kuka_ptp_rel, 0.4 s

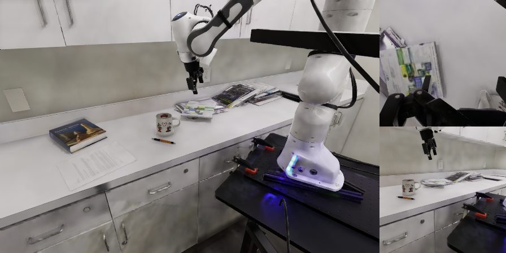R joints -4 1 9 -128 -29 123 6, 516 -38 265, -1 -40 -92, -26 89 -38, 88. Camera -49 747 555, 55 -69 -47, -78 -62 0

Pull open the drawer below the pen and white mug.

PTP_REL {A1 13.85, A2 13.29, A3 5.65, A4 5.26, A5 -6.97, A6 -2.24, A7 6.92}
